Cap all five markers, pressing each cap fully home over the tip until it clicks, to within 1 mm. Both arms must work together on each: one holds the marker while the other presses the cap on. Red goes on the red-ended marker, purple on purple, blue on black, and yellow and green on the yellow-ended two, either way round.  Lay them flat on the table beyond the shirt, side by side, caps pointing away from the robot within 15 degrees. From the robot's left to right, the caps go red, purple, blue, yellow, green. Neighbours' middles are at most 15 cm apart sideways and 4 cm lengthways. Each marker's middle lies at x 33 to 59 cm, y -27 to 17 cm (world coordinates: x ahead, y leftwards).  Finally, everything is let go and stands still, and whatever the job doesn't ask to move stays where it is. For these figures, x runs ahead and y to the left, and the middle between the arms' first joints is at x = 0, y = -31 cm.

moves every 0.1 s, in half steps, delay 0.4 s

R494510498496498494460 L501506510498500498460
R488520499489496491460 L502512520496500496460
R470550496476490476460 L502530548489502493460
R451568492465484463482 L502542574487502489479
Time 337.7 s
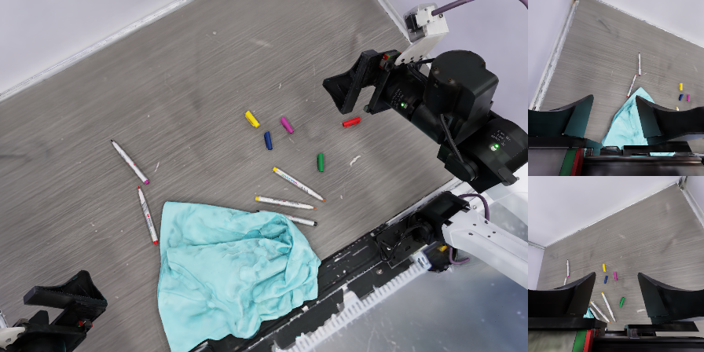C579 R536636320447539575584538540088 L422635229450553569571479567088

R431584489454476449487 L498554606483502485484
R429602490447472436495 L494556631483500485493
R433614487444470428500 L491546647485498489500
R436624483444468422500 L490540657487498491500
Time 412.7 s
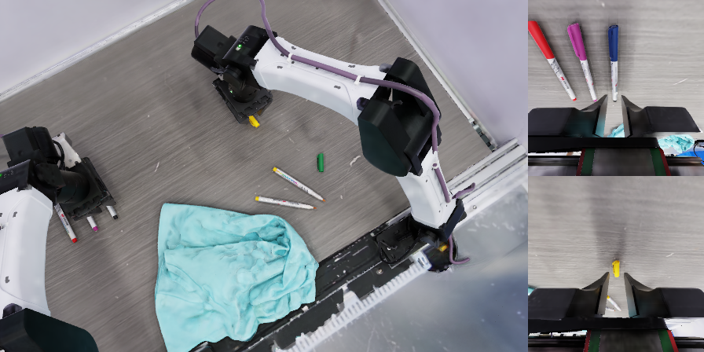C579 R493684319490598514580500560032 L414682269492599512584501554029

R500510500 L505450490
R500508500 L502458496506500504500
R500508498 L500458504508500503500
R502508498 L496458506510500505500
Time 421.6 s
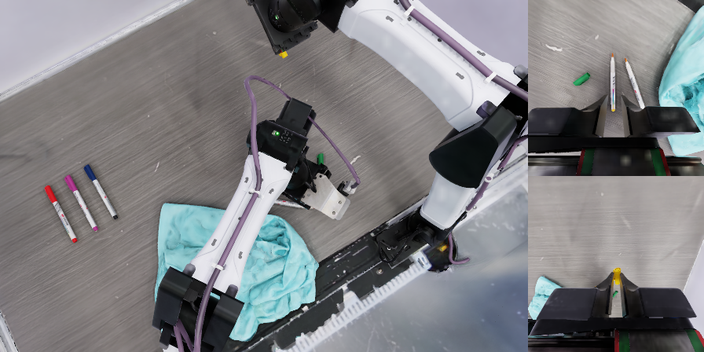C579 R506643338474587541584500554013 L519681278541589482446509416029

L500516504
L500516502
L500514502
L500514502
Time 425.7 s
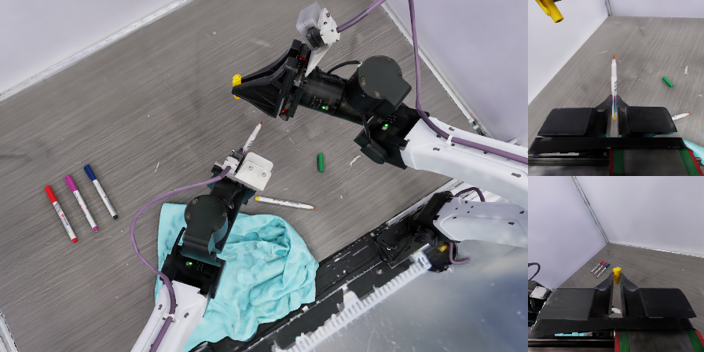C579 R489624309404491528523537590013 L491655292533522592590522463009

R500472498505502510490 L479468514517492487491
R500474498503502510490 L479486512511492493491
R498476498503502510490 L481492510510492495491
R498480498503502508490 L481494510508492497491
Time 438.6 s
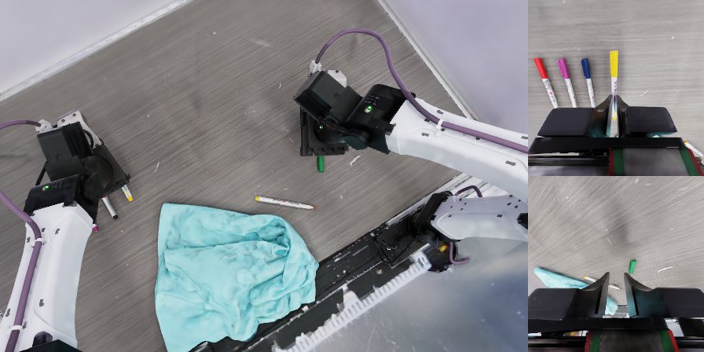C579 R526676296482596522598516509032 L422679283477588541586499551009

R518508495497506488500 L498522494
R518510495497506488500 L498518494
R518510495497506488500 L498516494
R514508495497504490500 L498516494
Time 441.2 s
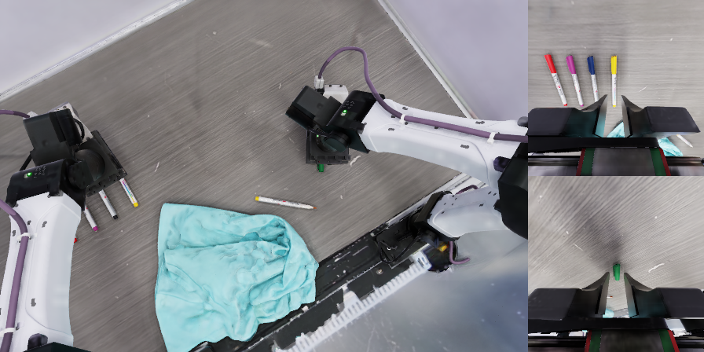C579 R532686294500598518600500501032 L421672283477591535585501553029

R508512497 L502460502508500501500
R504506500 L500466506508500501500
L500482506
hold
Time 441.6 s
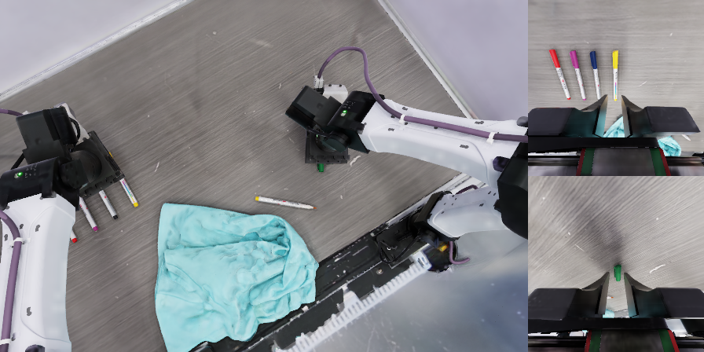C579 R532686294500598519600500501032 L422669281478592533585502553029

L502510500
L502512500
L502512500
L502512500
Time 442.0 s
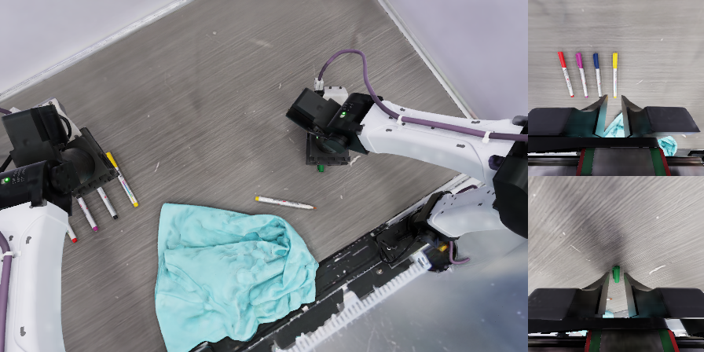C579 R533687293500598518600500501032 L422663281476590537585500553029

L502512500
L502512500
L502512500
L502510500
L502510500
R500506500498500500490 L512512497496510498495
R502512500498500498490 L524514496494518498495
R500514500498500500481 L556520492488542499500
R500512500500500500484 L587522487482566497500
R502488500500500500486 L625526484478594496500
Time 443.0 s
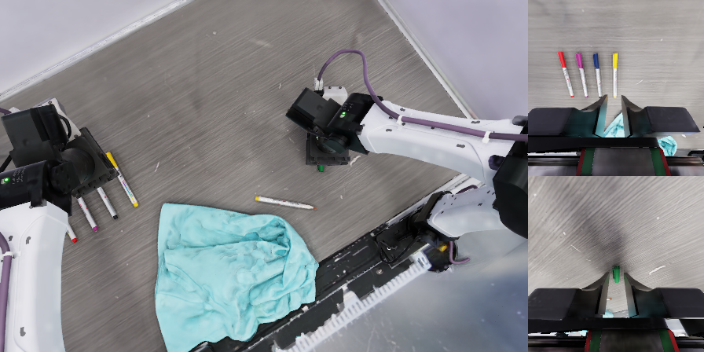C579 R533687294500598518600500501031 L422663281476590537585500553029

R498466500500502500489 L647526478474612496500
R500424500500502500494 L654528470473620494500
R496382502500502502494 L654530466475624494500
R495354508502502506494 L652534464477626492500
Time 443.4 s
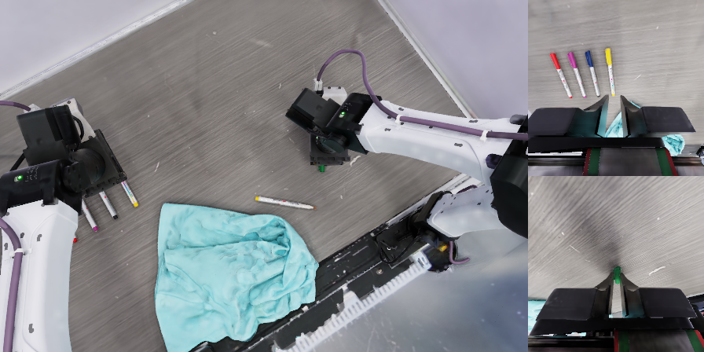C579 R533688294501598518600499502013 L428665281482592536592502540025

R503348508 L650536462477626490500
R527388518 L650534462481626487500
R545424531496502494490 L652528464483624485500
R558460548494500494490 L652518470490624481500
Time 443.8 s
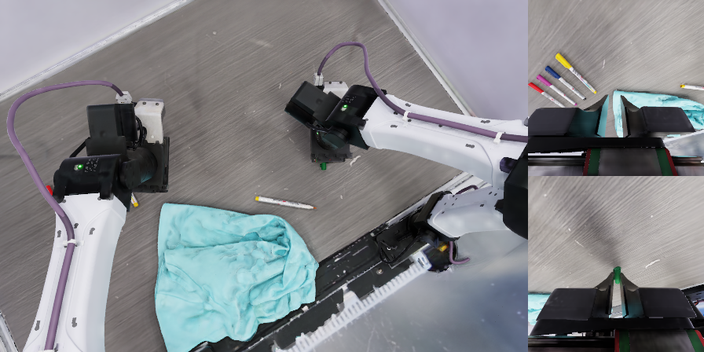C579 R532680294501598518600499502013 L450667280501595532599503487025

R555474558496498496490 L652512474492622477500
R538480551498494500490 L652512472494622472500
R521484542498492502490 L652514470494620470500
R506488524498492504490 L642514467494610468500
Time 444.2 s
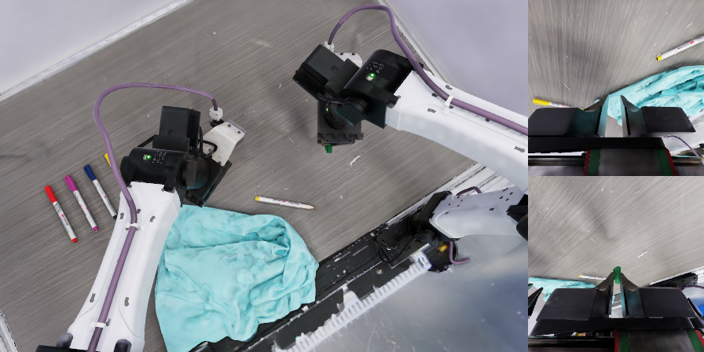C579 R534664299500598520600500500013 L472673275519597515576495436025

R495488512498494504490 L632510464492602469500
R490488505500496504490 L600504466492580473500
R490486505 L574498470492560477500
R490486505 L542494471493538483500
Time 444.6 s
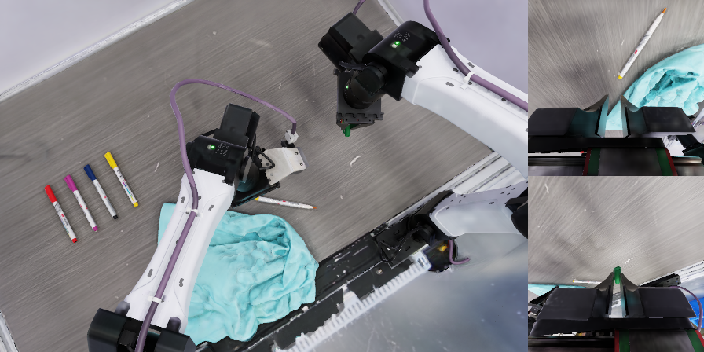C579 R542663307503598518600498498013 L495677274531595499530489405025

R490486507 L524490476493524487500
R492488505 L516490479493516489500
R494494502 L515490481493512490500
L515490483493510490500
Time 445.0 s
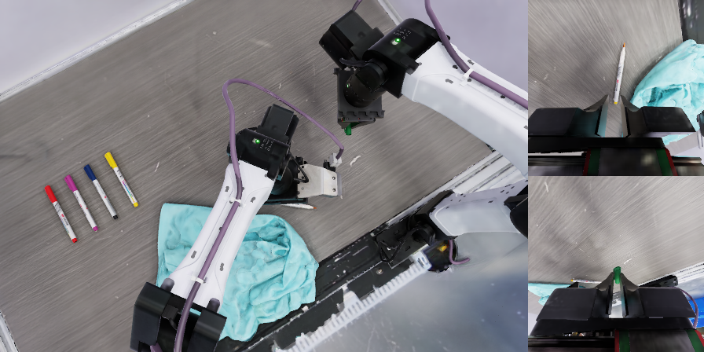C579 R542663307502598517600497501013 L509679272537592486494488401025

L515490483491508493500
L513492485493506492500
L511496487494504494500
L505502490
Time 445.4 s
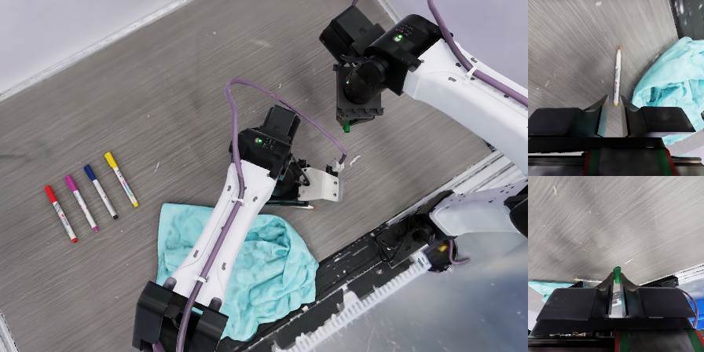C579 R541661308501598518600499501013 L510679272538591484488488401025

L502502494
hold
hold
hold
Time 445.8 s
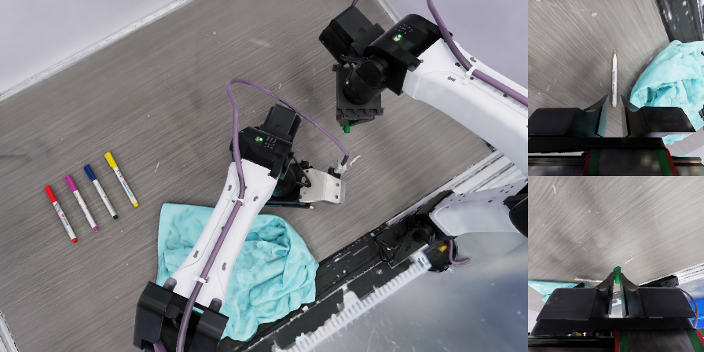C579 R541661308501598518600499501013 L511678270541589481485486402025

hold
hold
hold
hold
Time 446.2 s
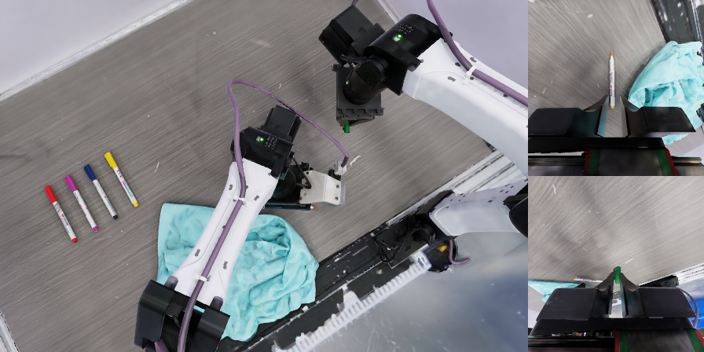C579 R541661308501598518600499501013 L511678269541589479484484403025

hold
L500506502
L502510502
L504520502
L506532502
L506542502
L506550498
L504544498
L504536500
L502524500
L500516500
L498514496
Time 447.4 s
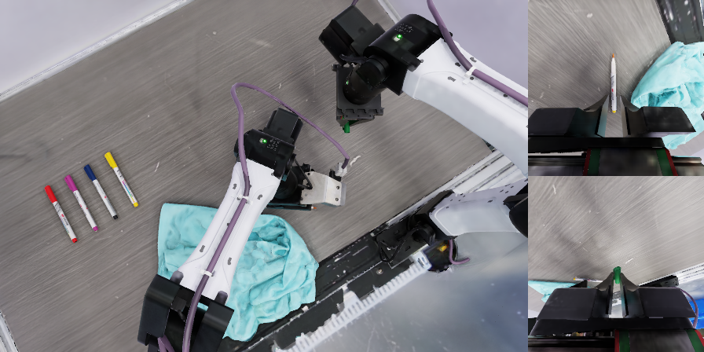C579 R541661308501598518600499501013 L512682269541589479484484403025

L498512496
L498512494
L498512494
L498510496
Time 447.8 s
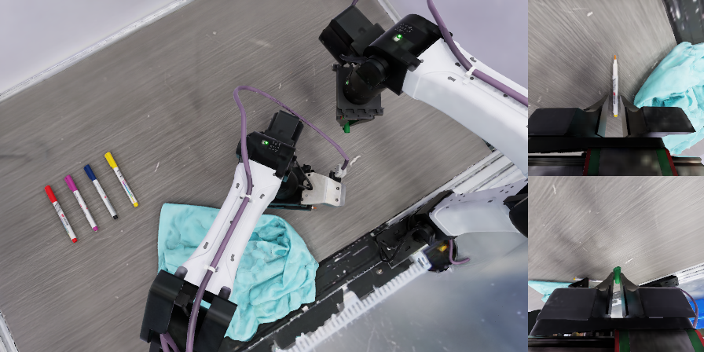C579 R541661308501598518600499501013 L513684270541589479483485403025

L500506498
L500502500
hold
hold
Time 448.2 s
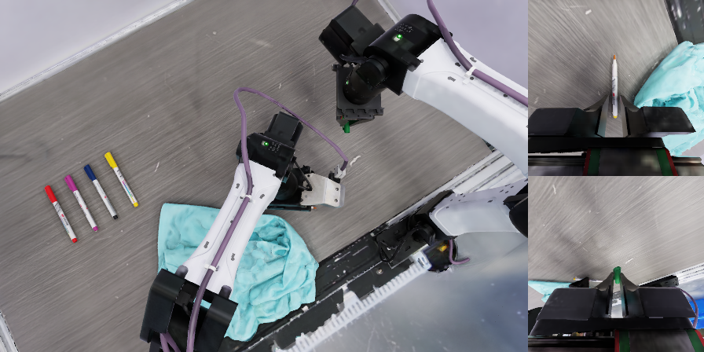C579 R541661308501598518600499501013 L513685269541589479484484403025

hold
hold
hold
hold
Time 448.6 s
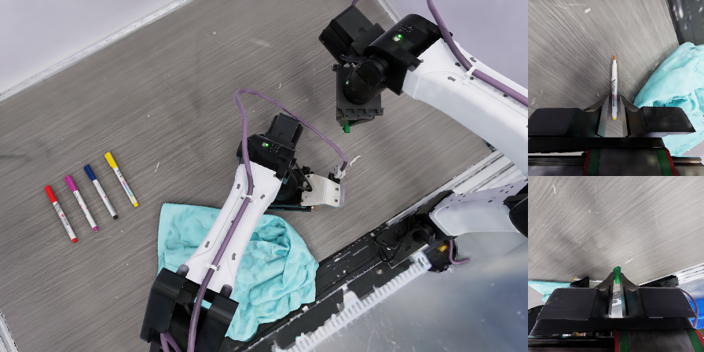C579 R541661308501598518600499501013 L513686269541589479484484403025

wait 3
L498508502502500502490
L498518502502500502490
L498520500502500502484
L498520496500500502487
R494494500502498506490 L496488494498500502489
R488488501507496511490 L495460492496500502491
R468468501518490529490 L495420492496500502495
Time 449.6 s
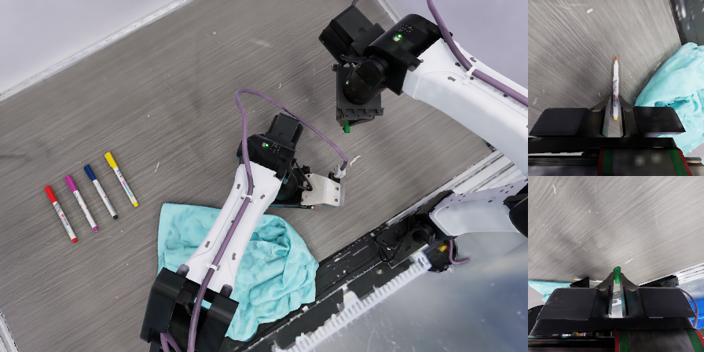C579 R541661308501598518600499501013 L513686270541589480485485402014

R450450500528484544490 L496382498500498502495
R432428497539474561490 L492380507508490501495
R415418495546468571490 L482396503514480501491
R401416494552458574490 L469418508526464500491
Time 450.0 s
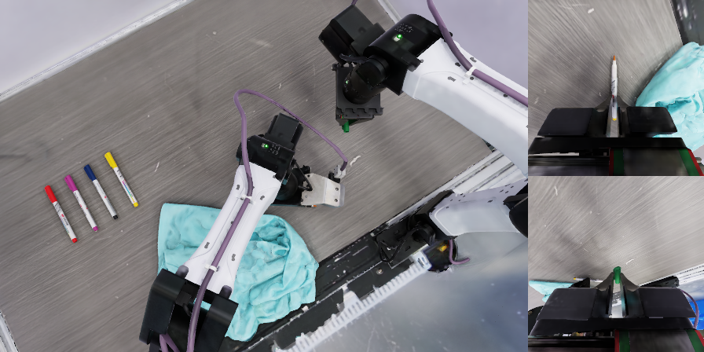C579 R540661309499598519600501501013 L513685270541589480485486402009

R391412496556454578490 L460428525540452495491
R386406501560452578490 L456432550553438488491
R384398505564450579490 L460432577565430483491
R380390505570448579490 L459432595570424474491
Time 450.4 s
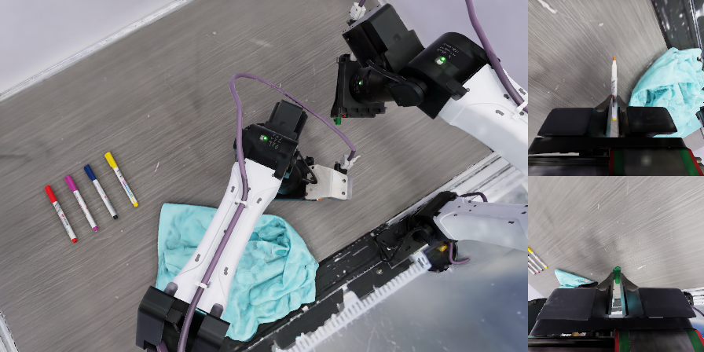C579 R533651309472589536596526511013 L513673271542590484489488401009

R382382503577446580490 L460430603572422470491
R382372499582446580490 L462426605573420460491
R385362493588446579490 L462418609575420454491
R395360490588450575490 L460410609578422446491
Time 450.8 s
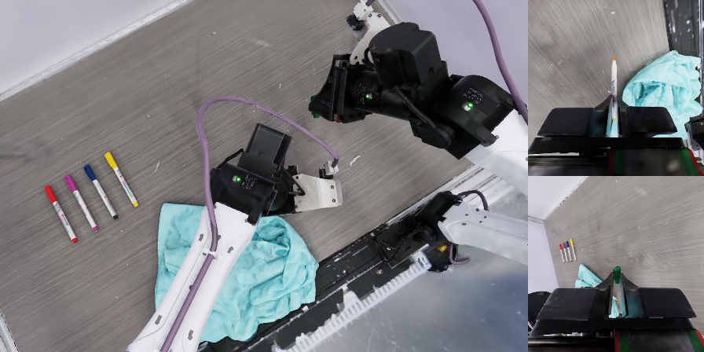C579 R521641309439563547579549537013 L506668269544590509513503401009

R407370487584454568490 L460400609580424442491
R424400482568464555490 L458392610581428435491
R438424475558470544490 L456382608583430429491
R447458468543478531490 L454374604586434423491
